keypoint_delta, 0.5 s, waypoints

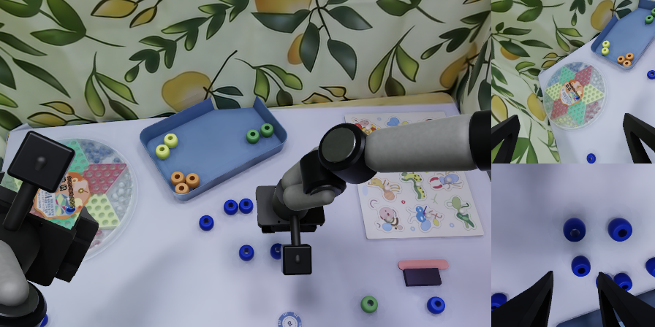R 62 739 339, -8 100 5, -100 -7 -6, 39. L -225 459 243, -8 59 80, 87 43 -23, 89. Camera 827, 0 85 53, 100 0 0

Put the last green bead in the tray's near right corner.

R616502416484498537500500468
